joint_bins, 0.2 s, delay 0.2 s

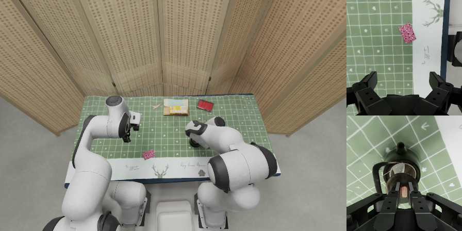R joints -6 -4 20 -159 47 162 44, 398 -166 112, 14 24 -96, -87 50 0, 11. L joints 0 -41 0 -154 0 112 44, 323 251 317, -2 0 -100, -100 -1 2, 85. Camera -87 -7 1261, 49 1 -87, 3 -100 0

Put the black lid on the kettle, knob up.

128 131 128 128 132 131 124 1 128 128 128 128 128 128 128 255
